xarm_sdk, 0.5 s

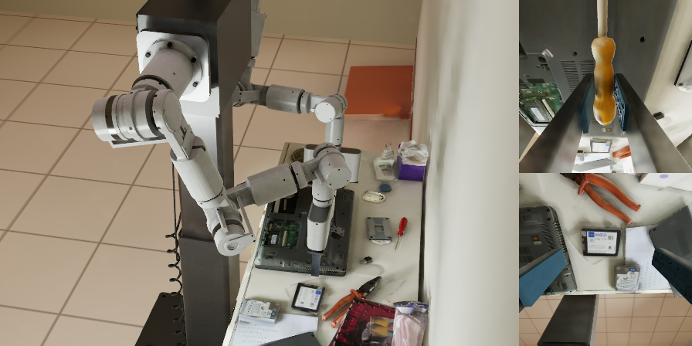R 323 -116 167, -1 1 -100, 0 -100 -1, 94. L 299 222 73, 1 -22 -98, 100 5 0, 18. Base. Camera 504 -1560 1453, -18 80 -58, 97 23 0
right.set_servo_cartesian([322.7, -116.1, 167.4, -179.6, 0.4, 0.3])
right.set_gripper_position(850)
left.set_servo_cartesian([299.4, 222.1, 73.1, -179.8, 12.8, 92.9])
left.set_gripper_position(161)
base.move(0.0, 0.0, 0.0)

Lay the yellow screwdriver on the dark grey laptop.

right.set_servo_cartesian([322.6, -116.0, 167.3, -179.6, 0.4, 0.3])
left.set_servo_cartesian([300.1, 219.1, 56.8, -179.8, 13.0, 93.4])
left.set_gripper_position(0)
